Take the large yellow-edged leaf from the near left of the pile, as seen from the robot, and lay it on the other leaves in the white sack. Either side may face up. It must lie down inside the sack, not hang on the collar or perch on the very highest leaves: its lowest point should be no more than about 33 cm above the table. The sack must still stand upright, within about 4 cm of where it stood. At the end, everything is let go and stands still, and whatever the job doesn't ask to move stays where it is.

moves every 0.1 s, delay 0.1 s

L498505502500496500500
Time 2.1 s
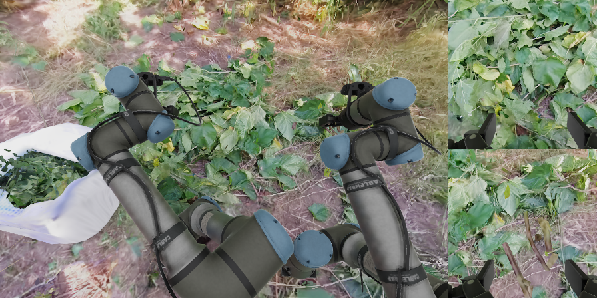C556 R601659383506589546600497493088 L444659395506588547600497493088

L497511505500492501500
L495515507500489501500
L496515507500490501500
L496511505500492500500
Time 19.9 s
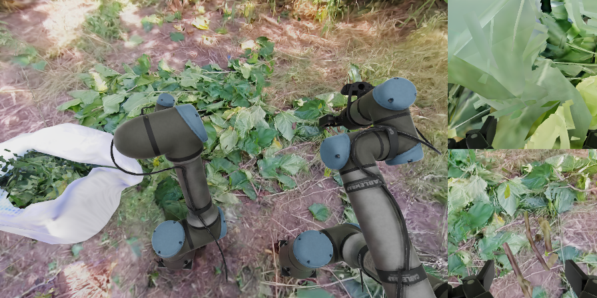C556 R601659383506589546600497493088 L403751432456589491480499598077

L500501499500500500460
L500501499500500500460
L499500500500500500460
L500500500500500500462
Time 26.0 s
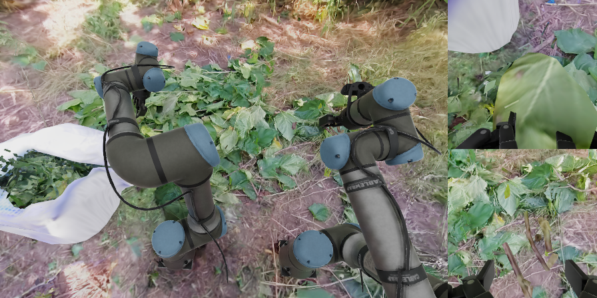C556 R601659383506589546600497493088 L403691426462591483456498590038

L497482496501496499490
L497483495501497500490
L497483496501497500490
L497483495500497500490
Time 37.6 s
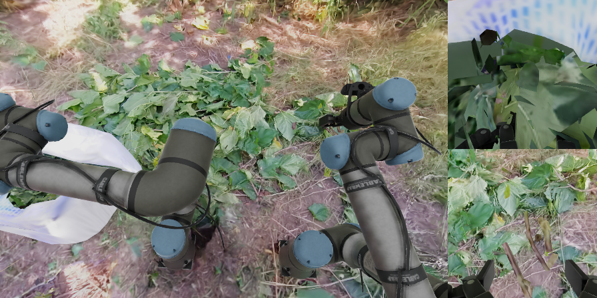C556 R601659383506589546600497493088 L353677330490595471406500533038

L499505498
L499504499
L500504499
L500504499
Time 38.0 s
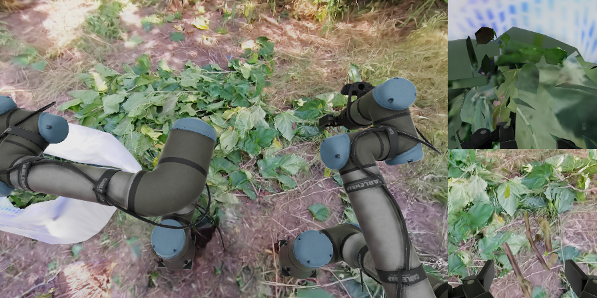C556 R601659383506589546600497493088 L352679330490595471406500533038

L500504498
L499503499
L500503499
L500502499
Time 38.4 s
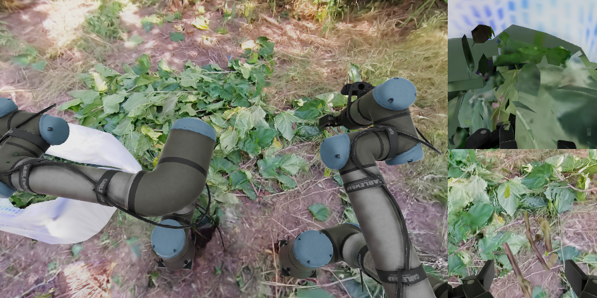C556 R601659383506589546600497493088 L352680329490595471406500533038

L500503499
L499502499
L499503499
L500503499
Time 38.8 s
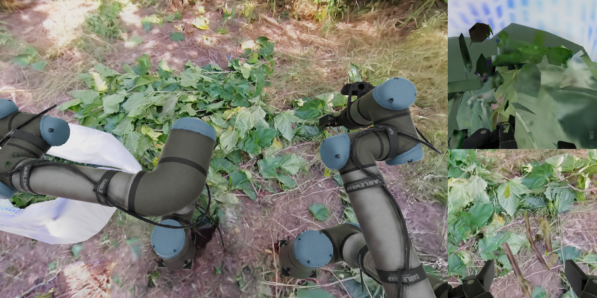C556 R601659383506589546600497493088 L352681329490595471406500533038

L500504499
L500503499
L499502499
hold
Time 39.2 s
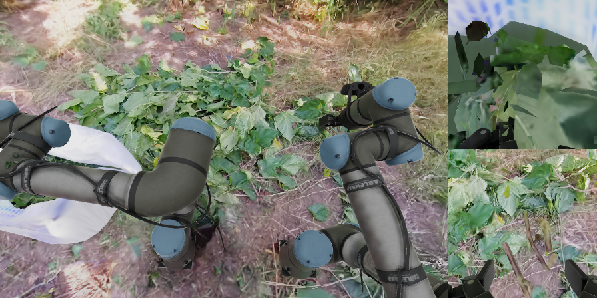C556 R601659383506589546600497493088 L352682329490595471406500533038

hold
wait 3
L500501500500499500522
L500501500500499500522
L500501500500499500522
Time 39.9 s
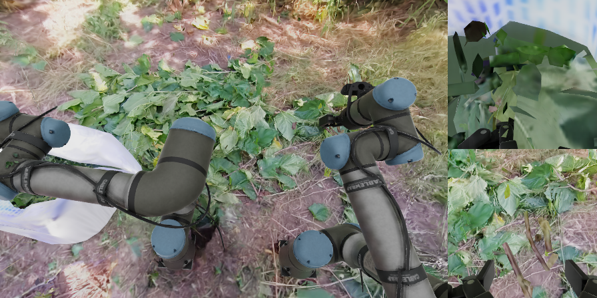C556 R601659383506589546600497493088 L352682329490595471405500533042

L501500500500500500514
hold
hold
hold
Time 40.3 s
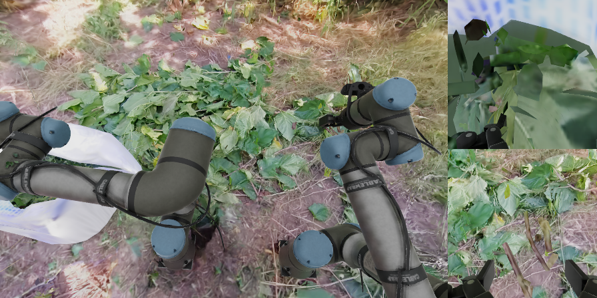C556 R601659383506589546600497493088 L352682329490595471405500532060

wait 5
L500494501
L501489503
L501483505
L501484506
L500483506
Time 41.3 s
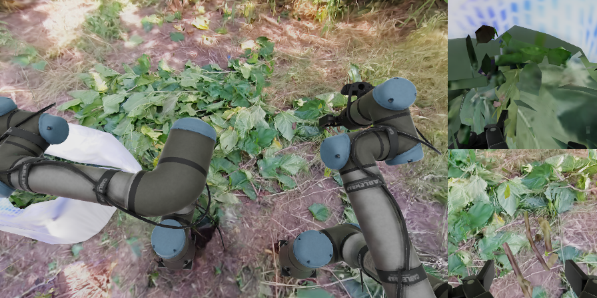C556 R601659383506589546600497493088 L353679330490595471405500532060

L500484505
L501484505
L501484505
L500488504
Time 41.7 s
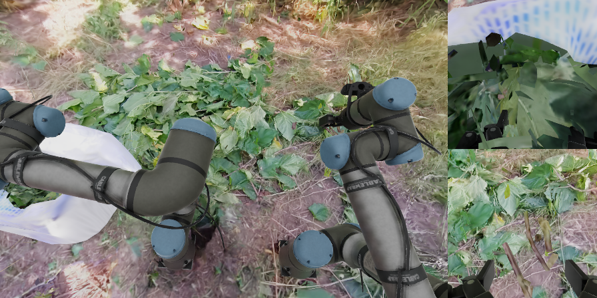C556 R601659383506589546600497493088 L353673331490595471405500532060

L500488504
L501488504
L501484505
L500484505
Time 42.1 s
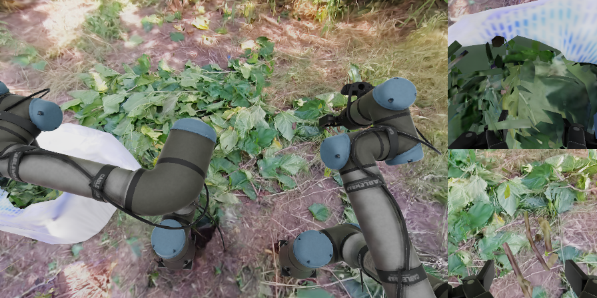C556 R601659383506589546600497493088 L354668333490595471405500532060

L500484505
L501484505
L501484505
L501484505
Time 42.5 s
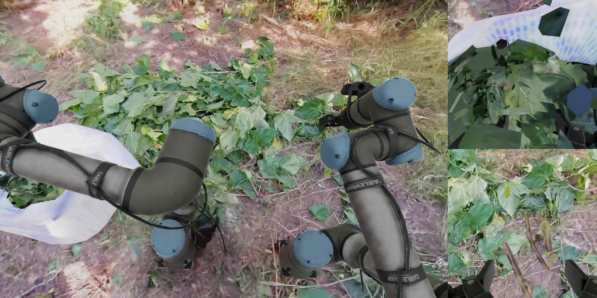C556 R601659383506589546600497493088 L354663334490595471405500532060

L500488504
L500488504
L500487505
L501484505
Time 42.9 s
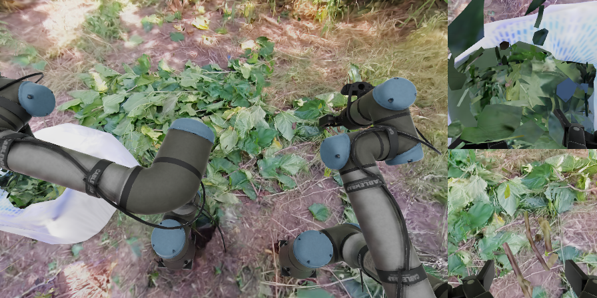C556 R601659383506589546600497493088 L355657336490595471405500532060

L501484505
L501484505
L500484506
L500484505
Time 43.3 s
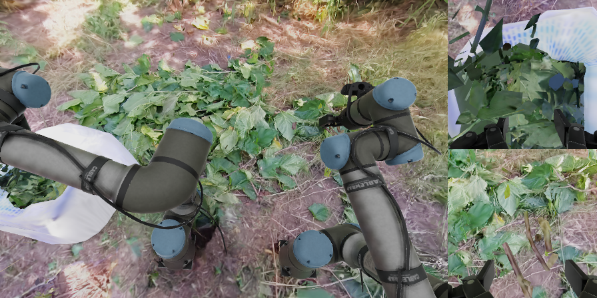C556 R601659383506589546600497493088 L355652338490595471405500532060

L500484505
L500489504
L500495502
hold
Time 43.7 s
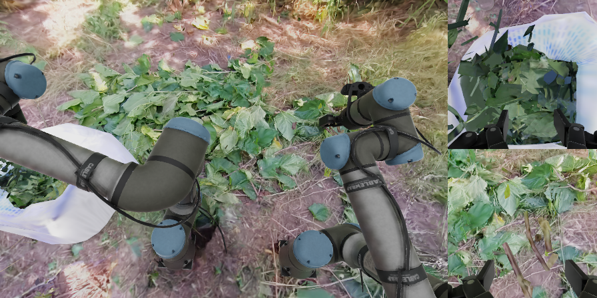C556 R601659383506589546600497493088 L356647339490595471405500532060

hold
hold
hold
hold
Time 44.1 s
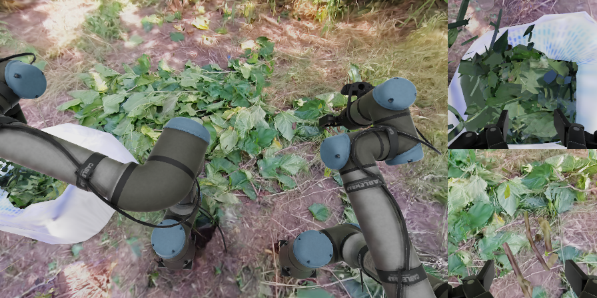C556 R601659383506589546600497493088 L356647339490595471405500532060

hold
hold
hold
hold
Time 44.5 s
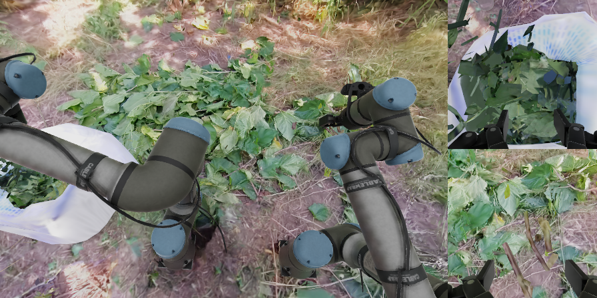C556 R601659383506589546600497493088 L356647339490595471405500532060

hold
hold
hold
hold
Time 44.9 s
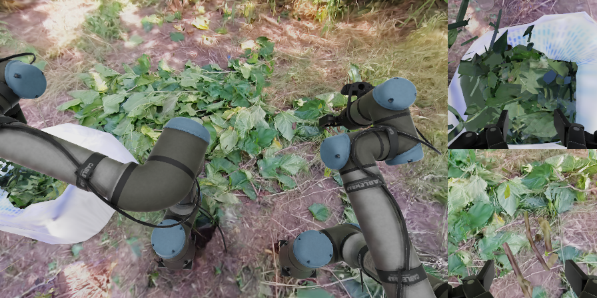C556 R601659383506589546600497493088 L356647339490595471405500532060

done
